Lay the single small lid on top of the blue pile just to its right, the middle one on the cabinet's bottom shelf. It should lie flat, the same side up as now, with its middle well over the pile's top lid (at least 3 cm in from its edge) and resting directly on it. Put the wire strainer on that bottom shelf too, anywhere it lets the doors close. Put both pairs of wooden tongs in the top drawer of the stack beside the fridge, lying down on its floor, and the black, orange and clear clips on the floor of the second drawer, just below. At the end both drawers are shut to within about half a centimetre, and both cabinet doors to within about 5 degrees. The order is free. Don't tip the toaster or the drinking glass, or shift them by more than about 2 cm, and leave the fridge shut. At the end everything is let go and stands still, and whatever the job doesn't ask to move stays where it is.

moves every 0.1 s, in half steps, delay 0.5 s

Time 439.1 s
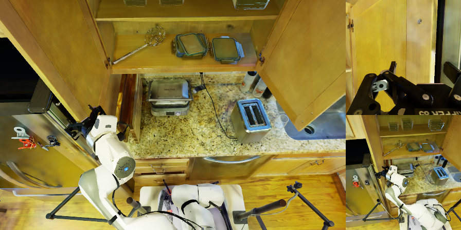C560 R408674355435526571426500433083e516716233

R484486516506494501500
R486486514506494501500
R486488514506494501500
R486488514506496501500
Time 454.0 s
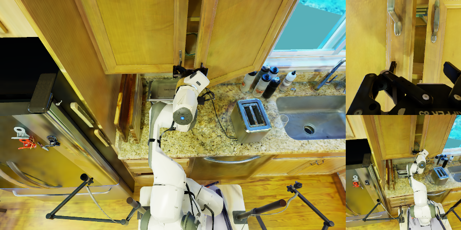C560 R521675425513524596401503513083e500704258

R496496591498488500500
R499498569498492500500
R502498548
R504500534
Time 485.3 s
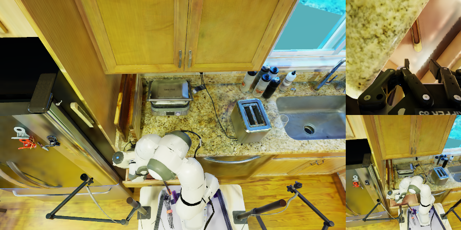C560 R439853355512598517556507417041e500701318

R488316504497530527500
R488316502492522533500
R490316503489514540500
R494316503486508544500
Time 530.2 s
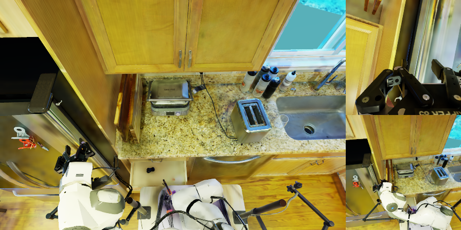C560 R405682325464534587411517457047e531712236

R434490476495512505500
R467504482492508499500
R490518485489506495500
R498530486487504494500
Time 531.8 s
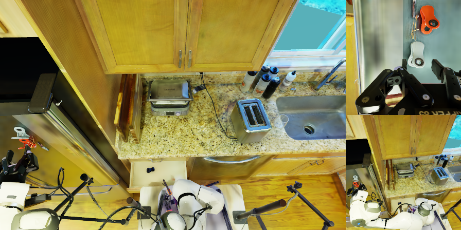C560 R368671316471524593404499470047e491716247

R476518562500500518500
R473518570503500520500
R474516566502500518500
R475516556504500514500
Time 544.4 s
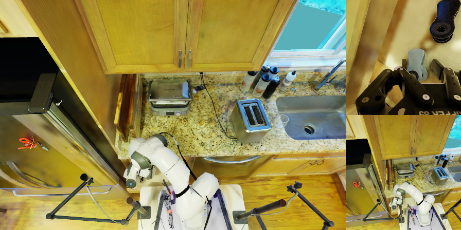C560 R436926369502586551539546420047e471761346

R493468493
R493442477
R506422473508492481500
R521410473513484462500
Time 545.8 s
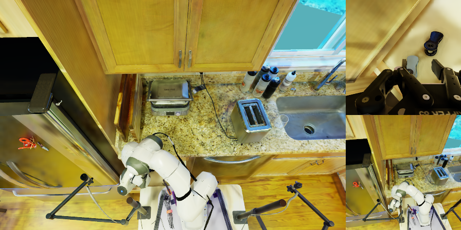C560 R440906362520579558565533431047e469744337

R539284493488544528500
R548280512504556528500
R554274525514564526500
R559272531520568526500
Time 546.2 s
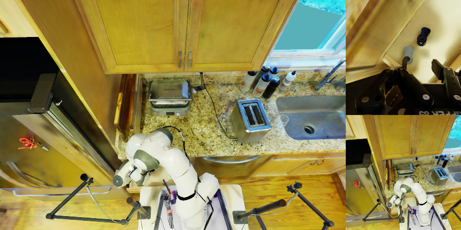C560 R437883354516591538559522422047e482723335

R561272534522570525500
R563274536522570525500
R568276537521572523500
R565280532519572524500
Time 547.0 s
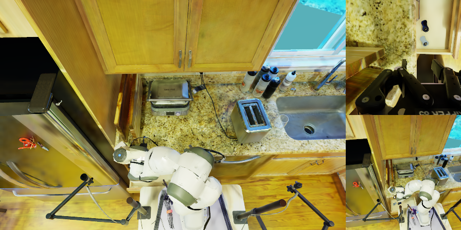C560 R441821363503595532489533406047e519691293

R502306467516544530500
R482314442520528530500
R466320414524514531500
R455326393526504529500
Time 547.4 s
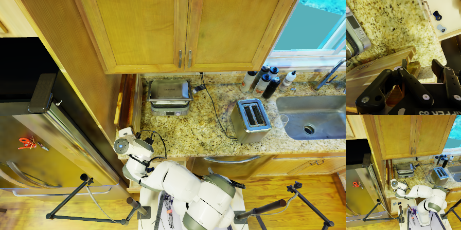C560 R448788370503590542450538422047e532693269

R450328382528498529500
R447330378530496528500
R448332382530496526500
R446336384528496527500
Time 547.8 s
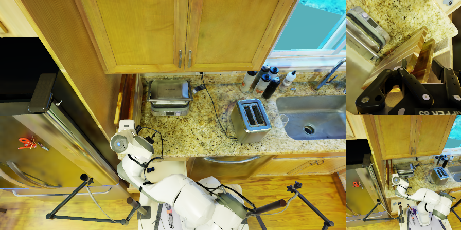C560 R448757370497584554428535440047e540699255

R441342389528498527500
R435346394526498527500
R413376409524502525500
R395404423521506523500
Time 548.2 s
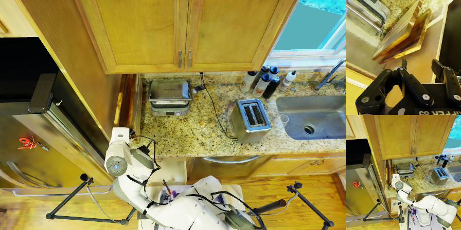C560 R439728355481570569422533446047e547707244

R361448444517514520500
R337478457513518520500
R318498466509520521500
R308504469507520521500
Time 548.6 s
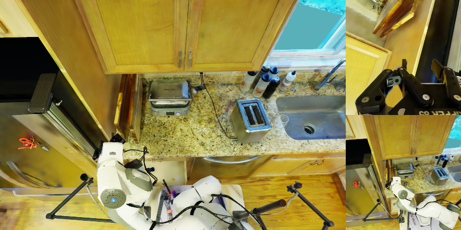C560 R431701338468552579418527449047e549714236

R308504469505520522500
R308502465503520522500
R311502463501520522500
R315504458499522522500
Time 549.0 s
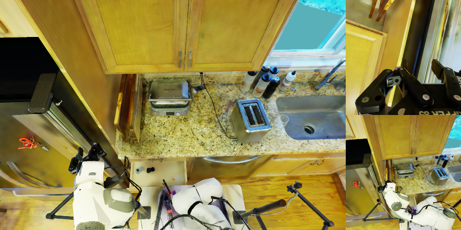C560 R413692327467538586412521457047e537717232

R344504464498520518500
R373504469498518514500
R420504478495512509500
R456506486494508503500
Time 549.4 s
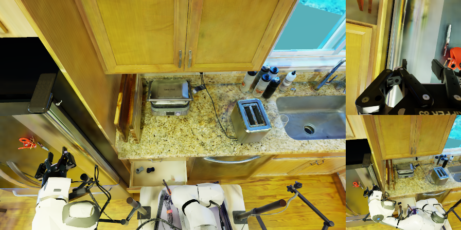C560 R382692320471526592406510468047e510721232

R483506490492504499500
R495508493490504497500
R497512494490504497500
R498514498490502497500
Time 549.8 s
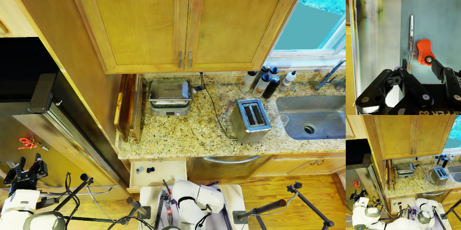C560 R363692317475521595403501474047e491725238

R496512501491502495500
R496508503495500495500
R496504503
hold
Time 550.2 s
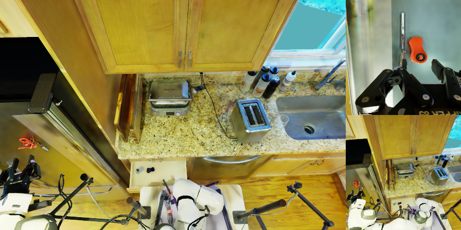C560 R360692315477520595403499476047e485727240

hold
hold
hold
hold
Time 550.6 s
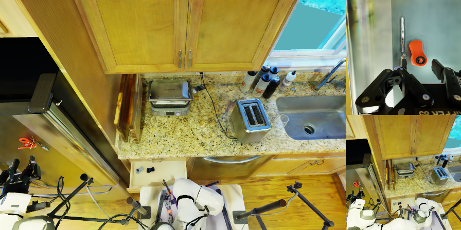C560 R360693315478523595403499478047e484727241

R495510521498500488500
R485516542499500478500
R480518559501500476500
R477514570503500477500
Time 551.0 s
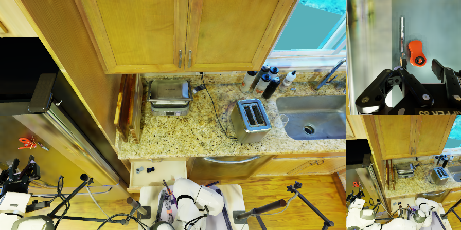C560 R359693315478523595403500477047e484727242

R480510565502502486500
R483508555503500492500
R485506542
R485506536
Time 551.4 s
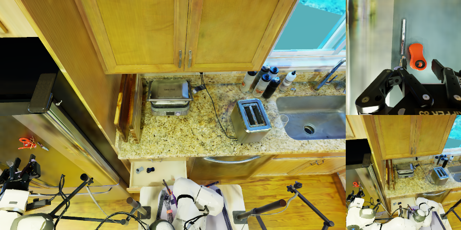C560 R358696319479526594403508476047e482726244

R485502522
R486500514504496501500
R487498508504496501460
R487498506504496501460
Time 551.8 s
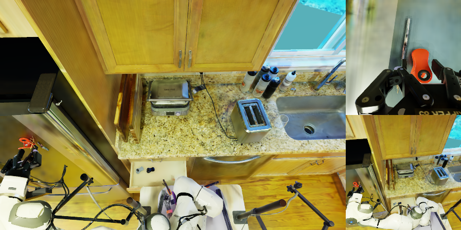C560 R357698328483528594404515478047e478726249

R487498506504496501460
R491496509504496501466
R493496509504492501470
R493496509504486501470
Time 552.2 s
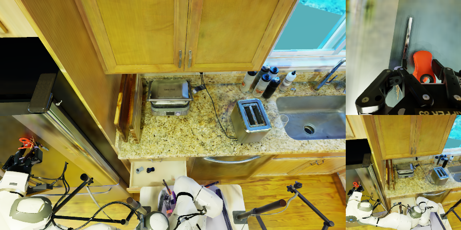C560 R356698331483528594404515478046e477726250

R499498510502474502470
R508500511502464502490
R525504489500466500490
R542508466500474498490
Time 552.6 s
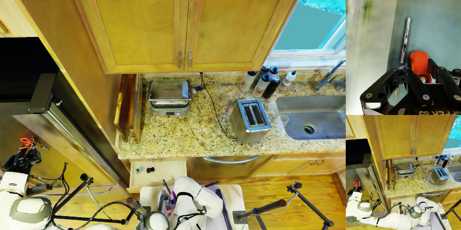C560 R355698330482528594404515477031e478726250

R557512444497482496490
R562514423497486496490
R590520434494490489490
R615524454491494481490
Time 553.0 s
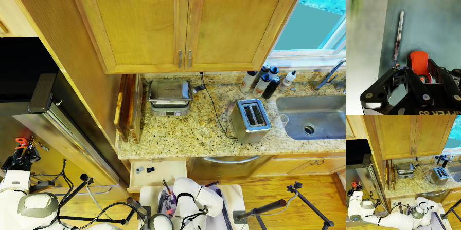C560 R353697330469526592407514465031e482724247

R645528483488496473490
R663536498483498466490
R672542503479498462490
R674546503479496462490
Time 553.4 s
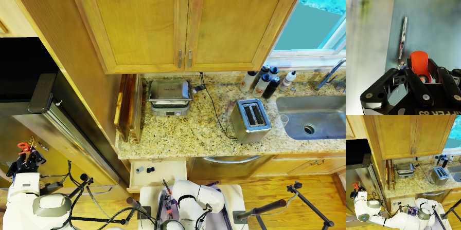C560 R359697321459528587412514454031e496719240

R674548501479496462490
R673548499479496462490
R651544498481498466490
R629536497486500472490
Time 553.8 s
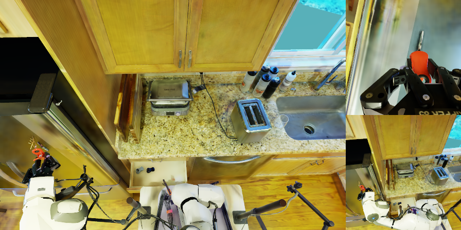C560 R376698319461536585415521452031e510716235

R587528499491502481490
R557518501496502488490
R540512501499504494490
R534510501501504496490
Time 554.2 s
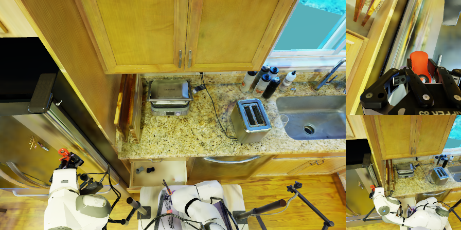C560 R398702319466551579421530446031e528712236

R532506500501504496490
R532506500
R528502498
R522500499
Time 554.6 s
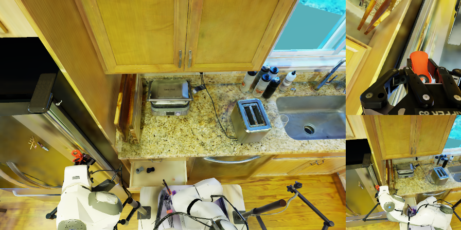C560 R408705319469558575425534443031e536711237

R512500500
R504500501
hold
hold
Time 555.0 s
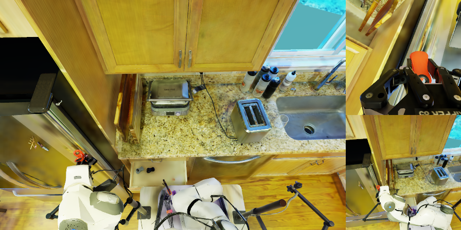C560 R410706319470559575425535443031e537711237

R496500503
R496500501
R496500501
R496500501
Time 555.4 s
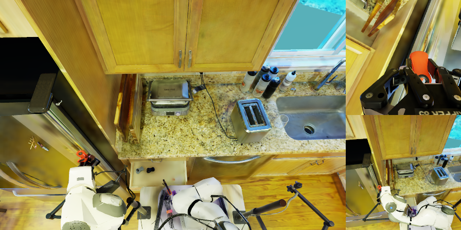C560 R412707318471558576425536444031e538712236

R496500501
R496500501
R496500501
R496500501
R496498501
R496498501
R496498501
R496498501
R496496499
R498496498
R508518515496500497490
R519542534491500491490
R539584567483498480490
R557618593476494473490
R567640606471492467490
R569652606467488466490
R564654602467486468490
R560654601468486470490
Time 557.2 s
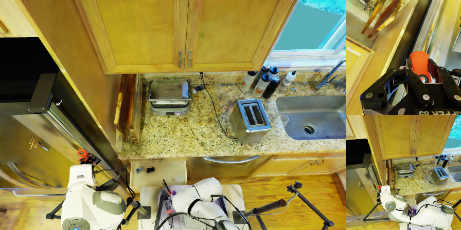C560 R413709321473560575425536444031e538711237

R560654599468486470490
R560652599468486470490
R560648603470486470490
R559646607470486470490
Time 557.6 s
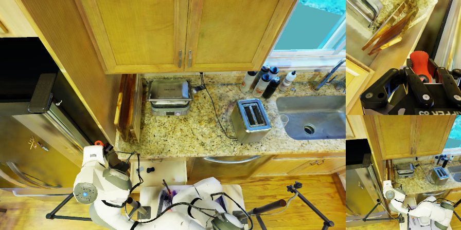C560 R425730340487575565433541439031e538705244

R553648598472486471490
R548652586472486473490
R533662550475484479490
R521668519478484483490
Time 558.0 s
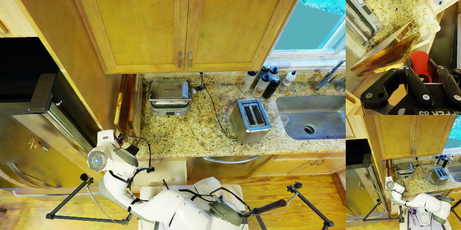C560 R434750354497585552441541430031e535700253

R508676483480482489490
R500680458483480490490
R497684444483480492490
R496684440485482494490
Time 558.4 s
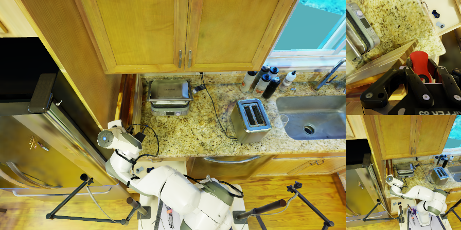C560 R443771369509592539451538422031e528693267

R496686440485486494490
R496690440483488496490
R494692438481488496490
R491694435479488497490
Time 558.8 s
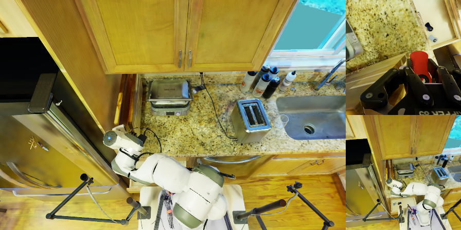C560 R444801366514595528462531413031e521691283

R492692437479486495490
R490690439479482493490
R490678455484470488490
R490666467487460481490
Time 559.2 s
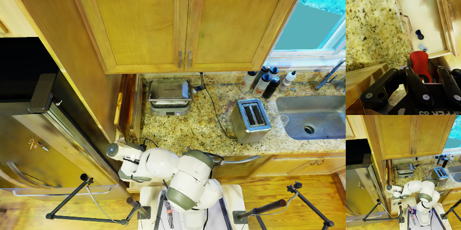C560 R444824359517596524471528408031e515692296

R493652481495446474490
R499638494500436468490
R505628505505428463490
R506622511505422461490
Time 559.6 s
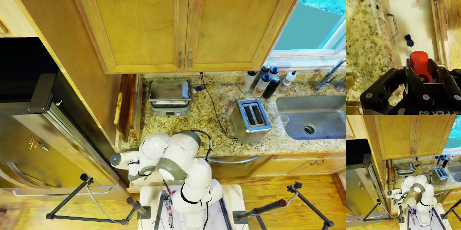C560 R445850352520596518483522404031e507699321

R508620513505420461490
R508620515505420461490
R506618513503424465490
R502616512500430472490
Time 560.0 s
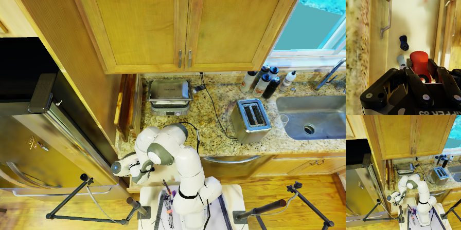C560 R445873350526594522512519403031e495715338

R493612511494444487490
R487608510488456500490
R478604505481470513490
R472602500473478522490
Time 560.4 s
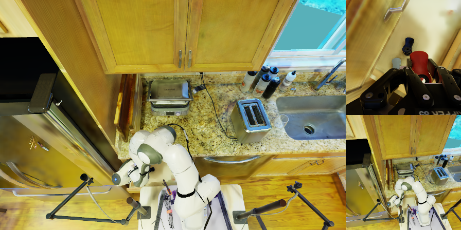C560 R447892353532587538556515418031e481732343

R480592501476486519490
R490586503482494515490
R498568500487498508490
R497554494491500505490
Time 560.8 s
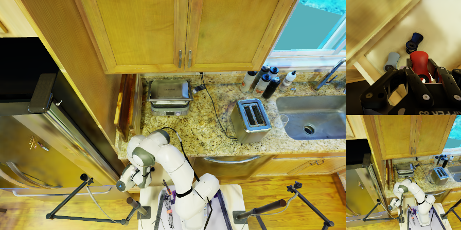C560 R446907355526586543573512433031e475744345

R494532489493500505490
R494516485493498505490
R496504484495498505516
R498500482494498503516
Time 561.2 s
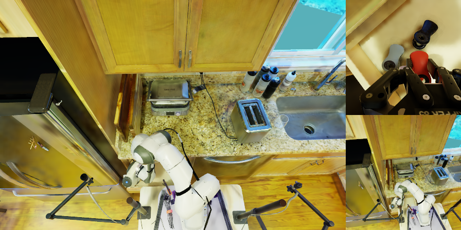C560 R444920358516591537577512438031e476755350

R500500482494500503516
R500500482494500503509
R500498486
R503498490
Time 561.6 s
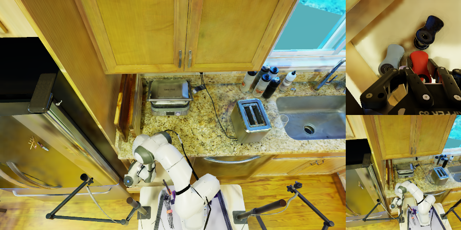C560 R444926359516592536577512437031e476760351

R503496494
R503496494
R501494496
R502494498
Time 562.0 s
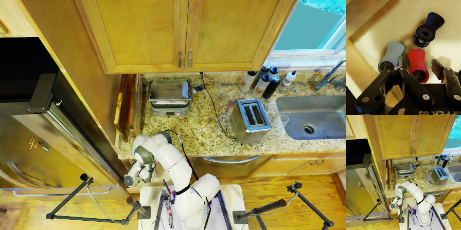C560 R443926358515593535577511437047e476760351

R502494502
R503494504
R503492504
R500492502
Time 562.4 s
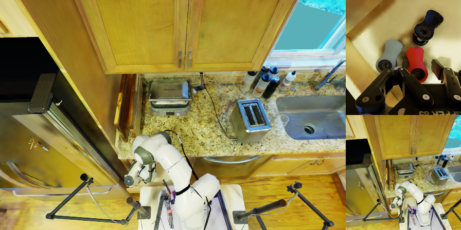C560 R443926357514593534577511437046e476760351

R500494502
R500496500
hold
hold
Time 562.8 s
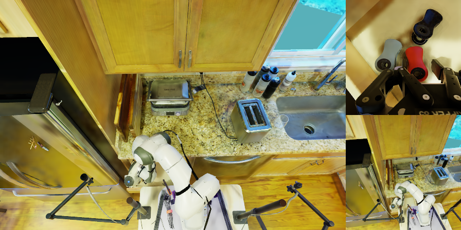C560 R443927357514593534577511437046e475760351

hold
hold
R497474490
R491446479
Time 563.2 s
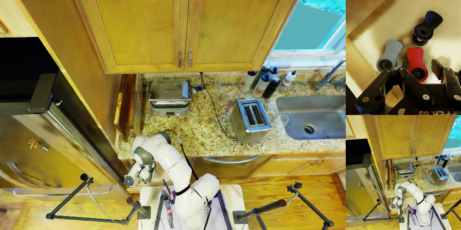C560 R443926357514593534577511437046e475759350

R479424462497486496495
R467410448499472492495
R457408437498452486488
R453410432500438482492
R454416427497434480486
R456422425498438482492
R465432420488454487489
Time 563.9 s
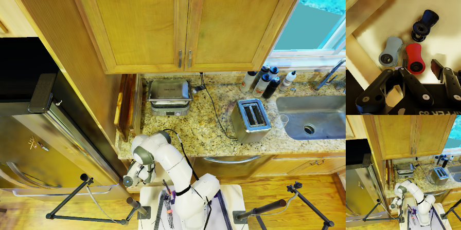C560 R441920354513593533578511439043e475754349

R473442415481468492495
R478450408473480497491
R479454402466488503495
R483474418468494502494
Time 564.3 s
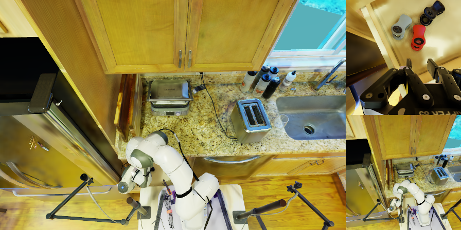C560 R433908342509594533592505462028e473744343

R486492437472496504500
R490522469482496502500
R492544487488496500500
R493564495490496499500
